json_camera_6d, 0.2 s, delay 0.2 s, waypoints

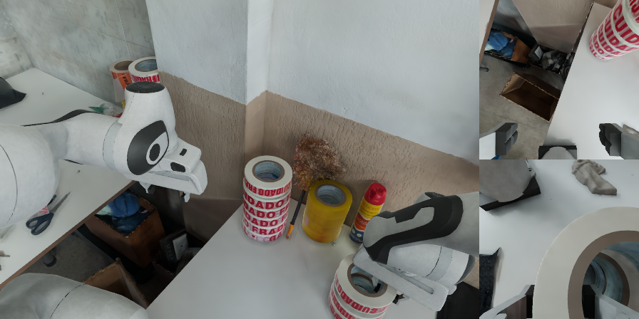R 358 325 753, -19 87 46, -79 -41 46, 35. L -175 81 751, -1 76 65, 96 19 -20, 78. Camera 873, 0 -75 -66
{"right": {"position": [0.358, 0.325, 0.753], "rotation": [-0.585, 0.280, -0.761, -0.789, -0.411, 0.456], "gripper": 0.035}, "left": {"position": [-0.175, 0.081, 0.751], "rotation": [0.277, -0.624, 0.731, 0.961, 0.187, -0.204], "gripper": 0.078}}

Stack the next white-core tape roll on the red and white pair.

{"right": {"position": [0.363, 0.332, 0.758], "rotation": [-0.583, 0.278, -0.763, -0.792, -0.401, 0.460], "gripper": 0.000}, "left": {"position": [-0.175, 0.081, 0.751], "rotation": [0.277, -0.624, 0.731, 0.961, 0.187, -0.204], "gripper": 0.078}}
